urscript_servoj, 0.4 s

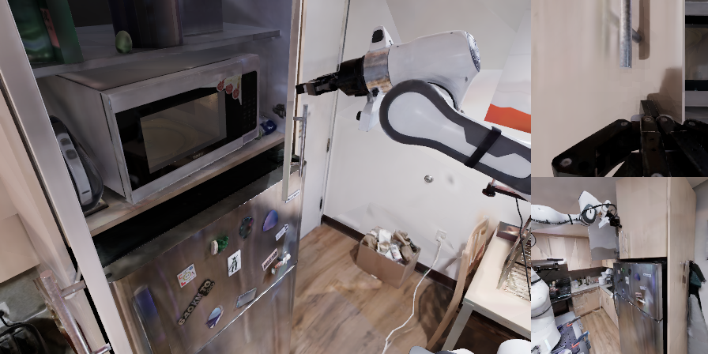R joints -1 -19 -12 -97 10 146 -16, 591 -150 283, 94 -7 -35, 7 100 0, 0. Camera 252 540 512, 46 -72 -52, -84 -54 0
servoj([-0.0145, -0.3354, -0.2051, -1.6891, 0.1724, 2.5461, -0.2845])
rq_move(255)

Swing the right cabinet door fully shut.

servoj([-0.0284, 0.0013, -0.1078, -1.4484, -0.0236, 2.7914, -0.0125])
